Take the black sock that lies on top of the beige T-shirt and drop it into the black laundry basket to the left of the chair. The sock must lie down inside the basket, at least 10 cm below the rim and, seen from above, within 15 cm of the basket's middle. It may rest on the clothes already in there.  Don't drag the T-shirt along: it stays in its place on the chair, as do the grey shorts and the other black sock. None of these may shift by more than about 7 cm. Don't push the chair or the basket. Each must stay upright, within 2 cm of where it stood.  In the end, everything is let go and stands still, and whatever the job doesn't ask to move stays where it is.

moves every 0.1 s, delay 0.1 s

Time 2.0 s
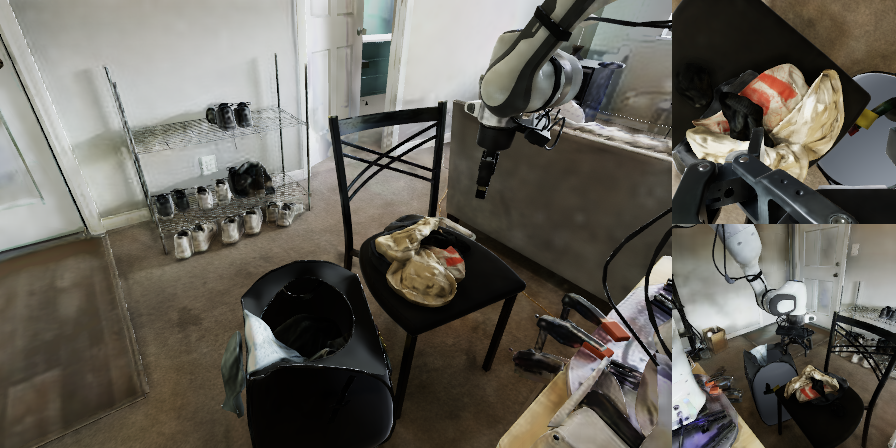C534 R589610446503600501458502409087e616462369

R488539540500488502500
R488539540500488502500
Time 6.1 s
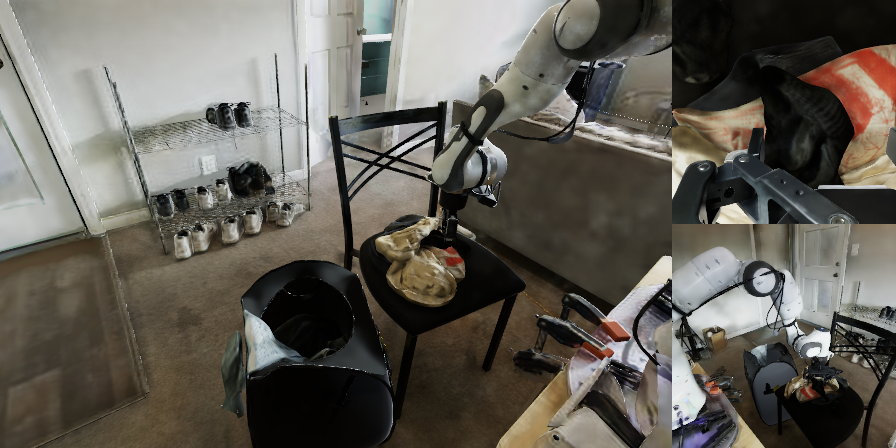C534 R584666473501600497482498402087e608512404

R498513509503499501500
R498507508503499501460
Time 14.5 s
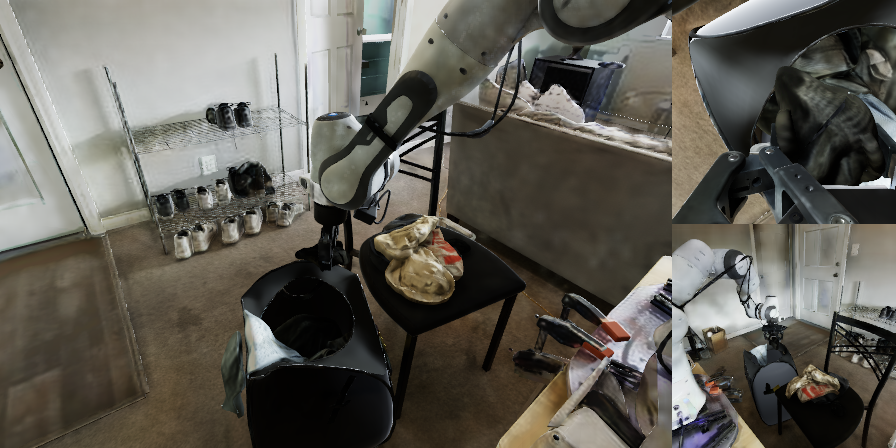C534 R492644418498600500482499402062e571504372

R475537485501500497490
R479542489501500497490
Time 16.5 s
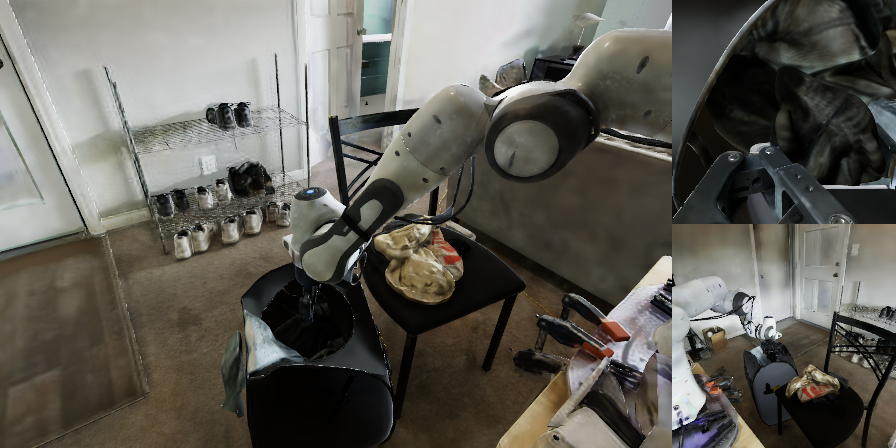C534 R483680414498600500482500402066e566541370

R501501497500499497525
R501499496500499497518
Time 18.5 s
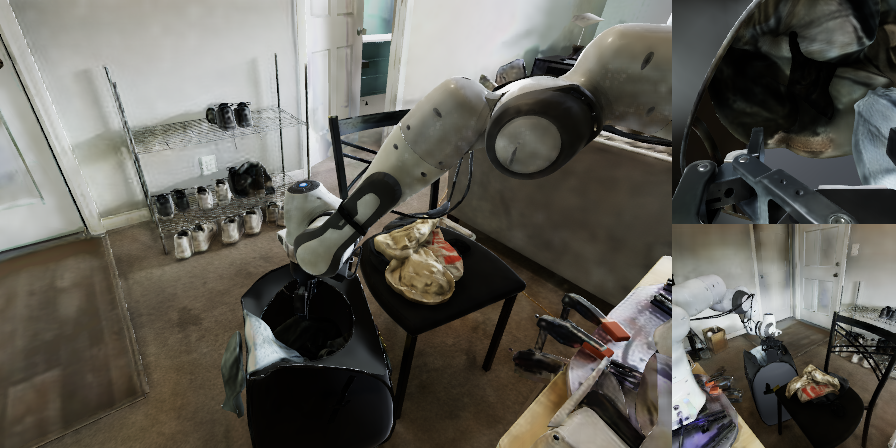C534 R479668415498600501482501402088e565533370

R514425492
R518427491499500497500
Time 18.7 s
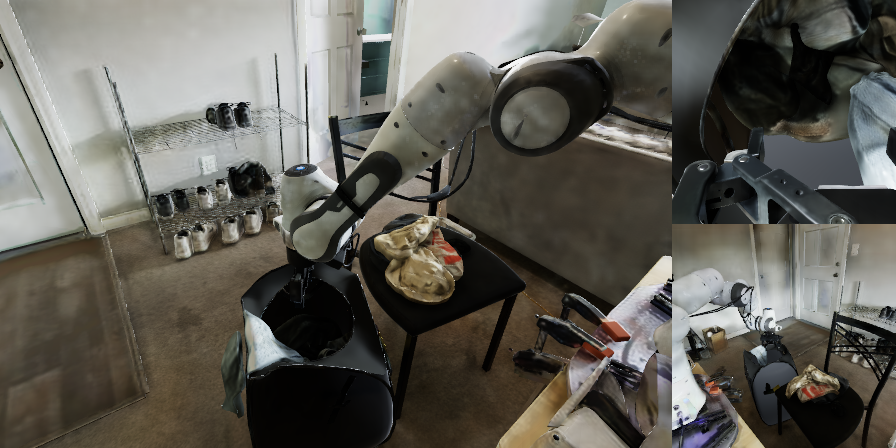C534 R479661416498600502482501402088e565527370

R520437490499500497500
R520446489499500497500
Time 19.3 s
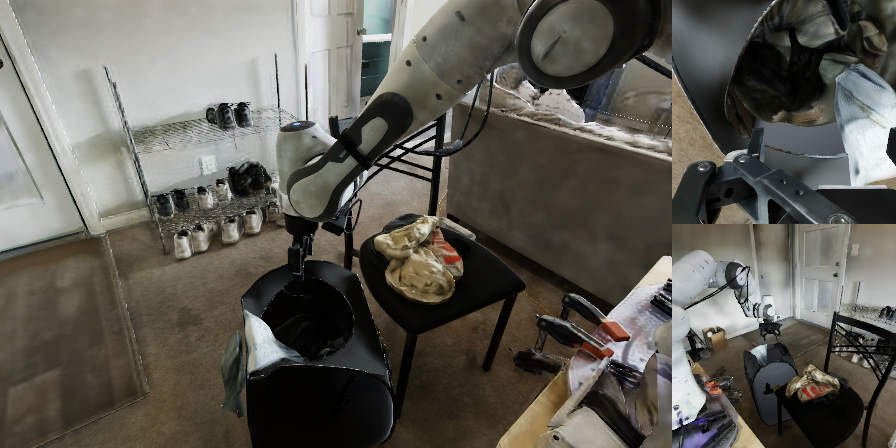C534 R480644415500600501482501402088e567511369

R512495493
R510494494
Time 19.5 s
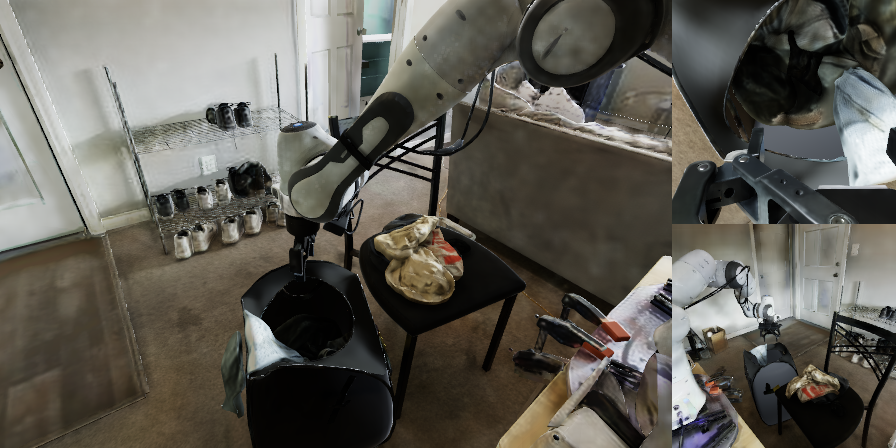C534 R481644415500600501482501402088e567510369

R509494495
R507496495
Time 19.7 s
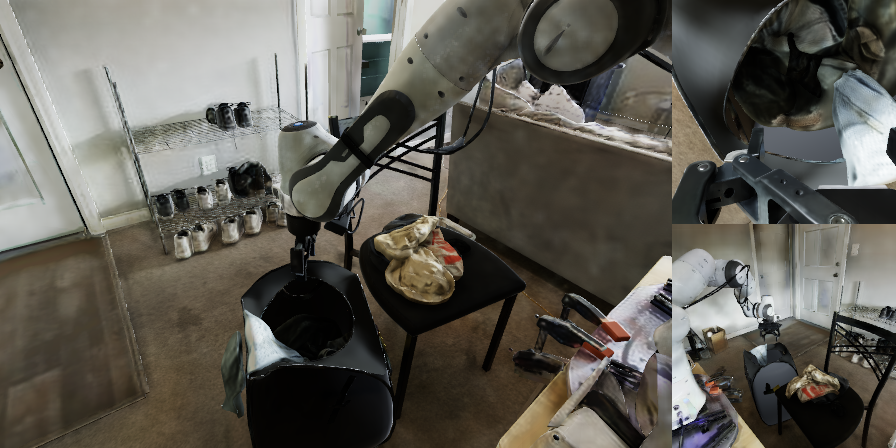C534 R482643414501600501482501402088e567509368

R506499496
R503501498
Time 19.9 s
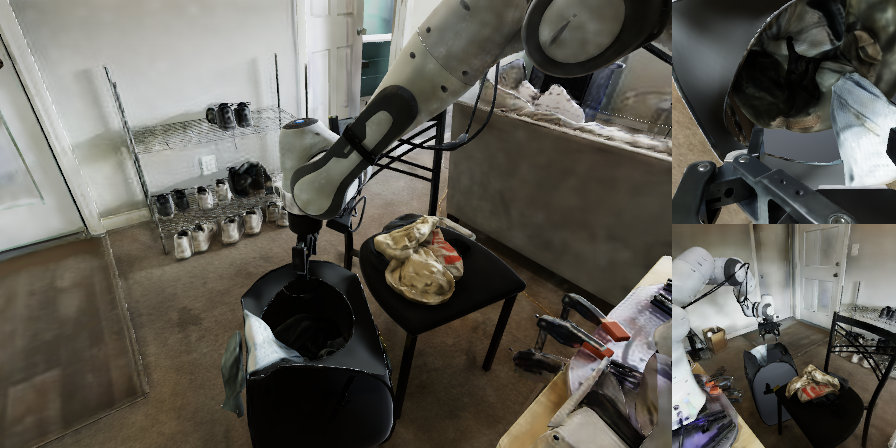C534 R483642413501600501482501402088e568507368

R500502499
R497503501
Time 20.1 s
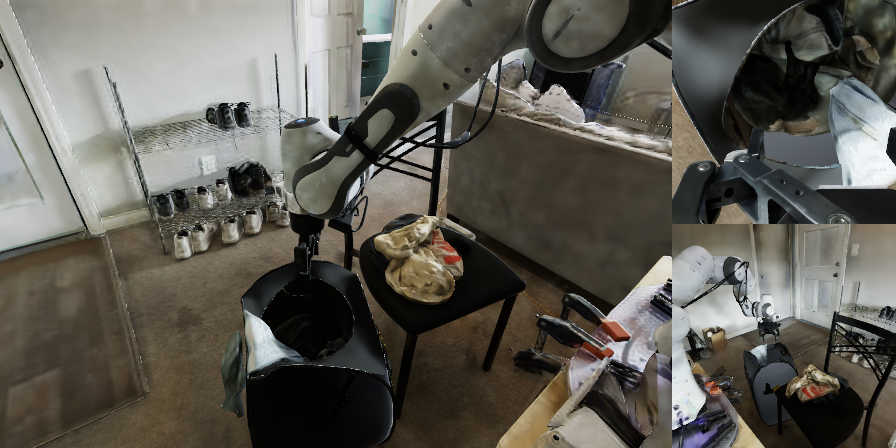C534 R484642413502600500482501402088e568507368

R496502501
R496502501
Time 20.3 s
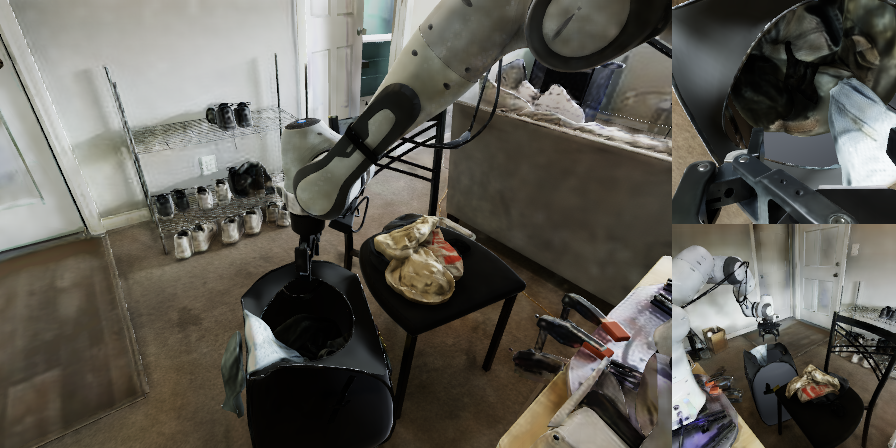C534 R484642413501600501482501402088e568507368

R497502501
R497502501
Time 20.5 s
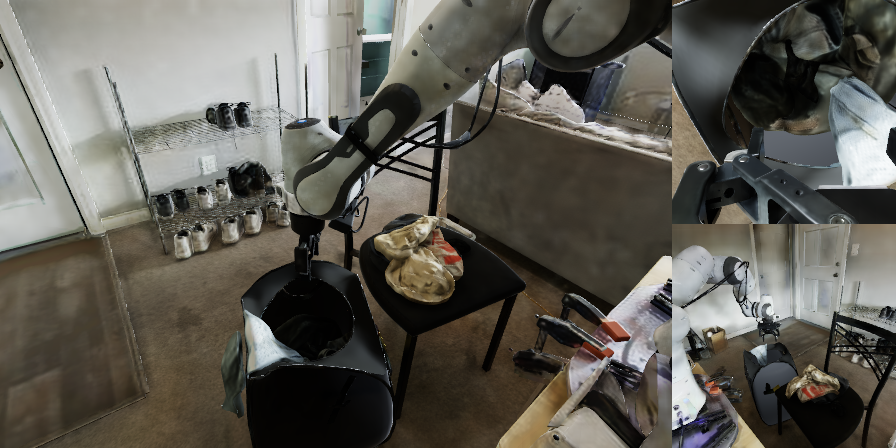C534 R484642413501600501482501402088e568507368

R498502501
R498502501
R498502501
R498502500
R498502500
R498502501
R498502501
R498501501
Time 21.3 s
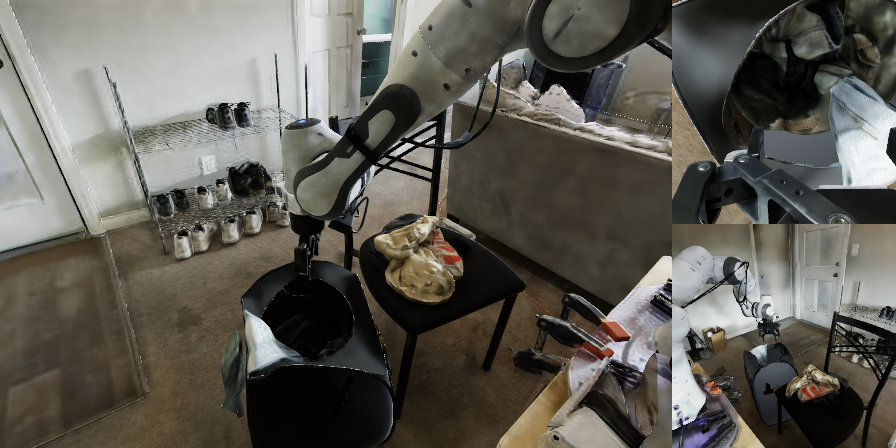C534 R484642413501600501482501402088e568507368

R498501501
R498500501
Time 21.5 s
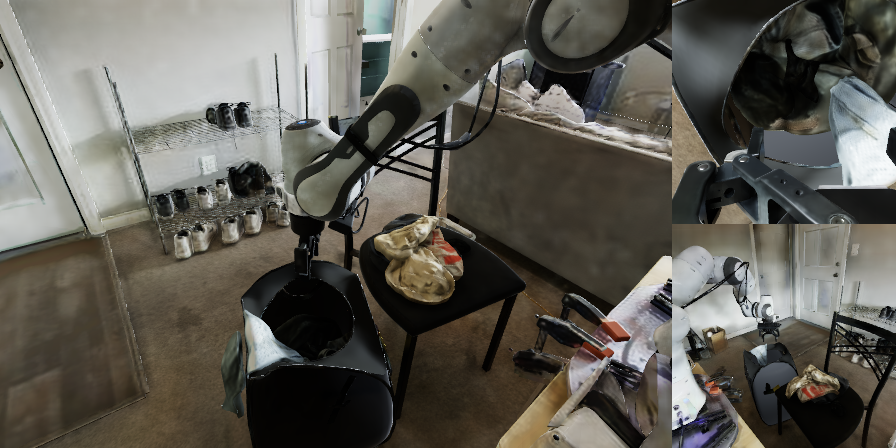C534 R484642413501600501482501402088e568507368

hold
hold
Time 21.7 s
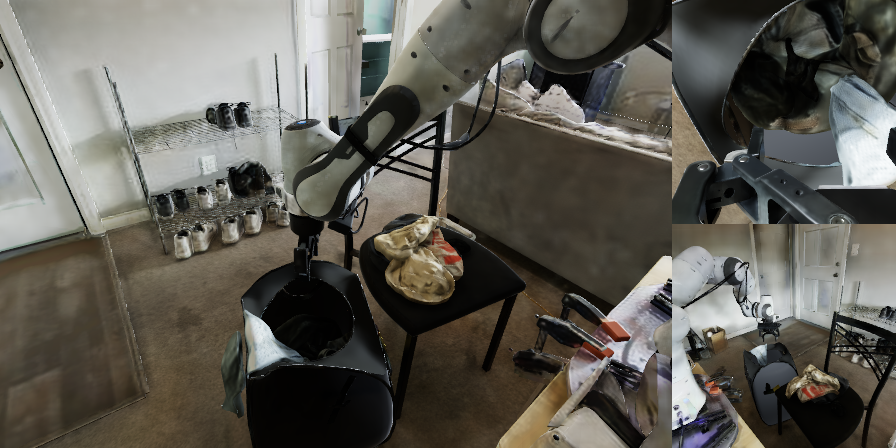C534 R483642413501600501482501402088e568507368

hold
hold
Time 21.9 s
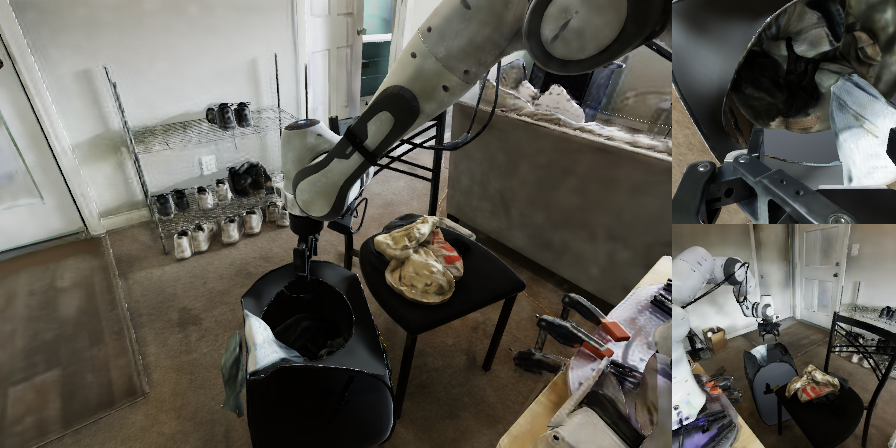C534 R483642413501600501482501402088e568507368

hold
hold
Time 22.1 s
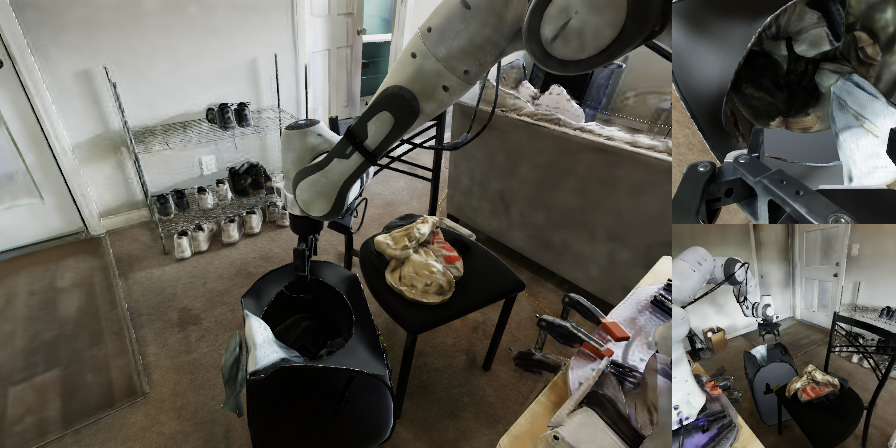C534 R483642413500600501482501402088e568507368

hold
hold
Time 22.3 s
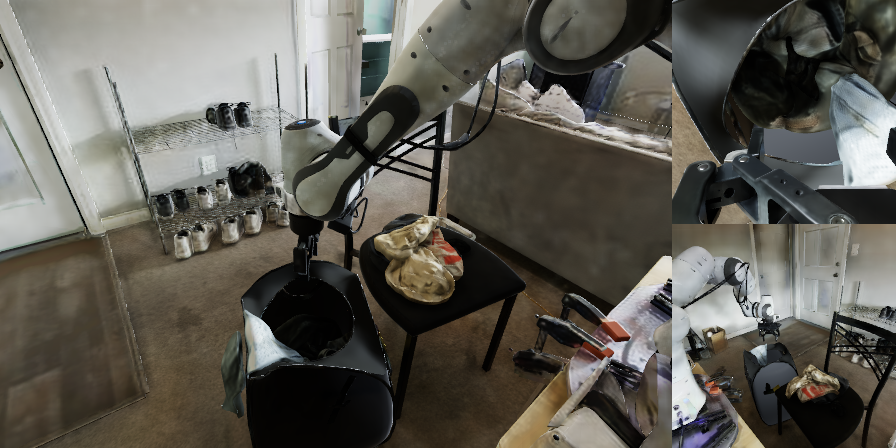C534 R483642413500600501482501402088e568507368

hold
hold
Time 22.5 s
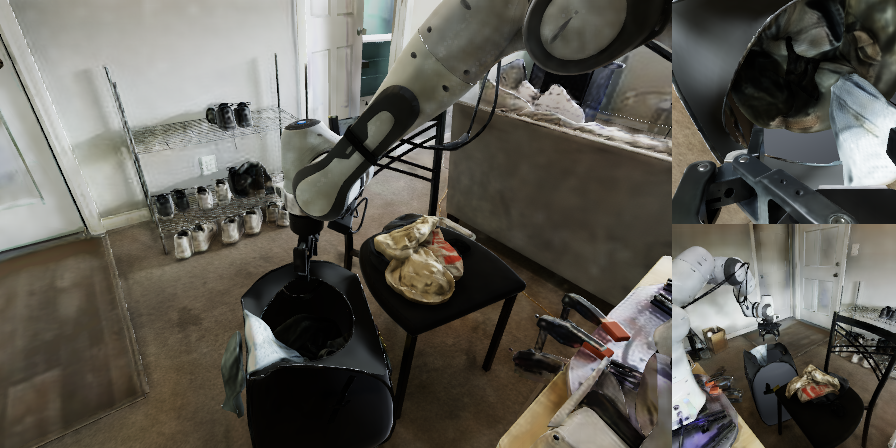C534 R483642413500600501482501402088e568507368

hold
hold
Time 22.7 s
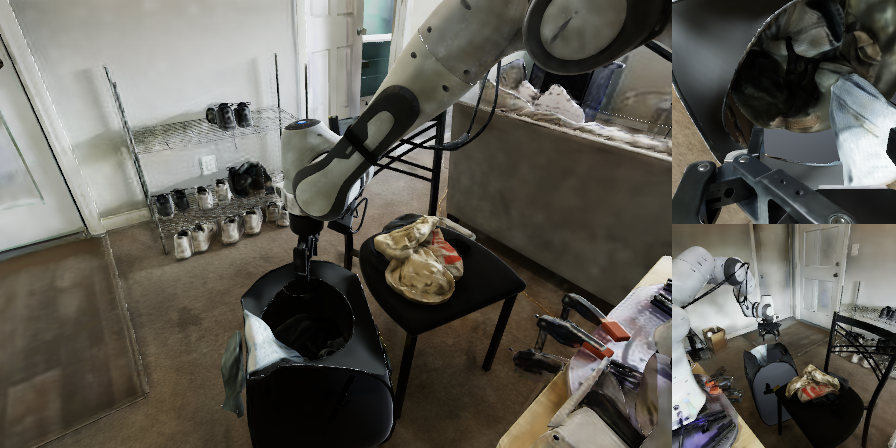C534 R483642413500600501482501402088e568507368

hold
hold
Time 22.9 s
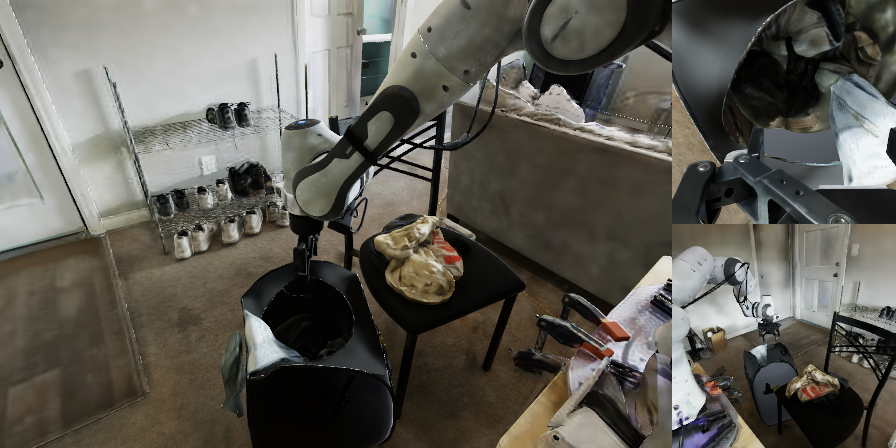C534 R483642413500600501482501402088e568507368

done
